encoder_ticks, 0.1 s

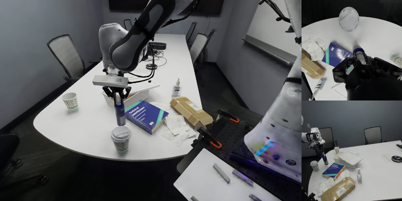R joints 13 37 10 -106 -14 143 82, 591 251 198, 1 -2 -100, 78 63 0, 29. Camera 90 546 607, 56 -59 -57, -71 -71 4
2195,2474,2167,841,1887,3670,2985,29

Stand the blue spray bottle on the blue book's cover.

2139,2415,2185,796,1917,3651,2914,0
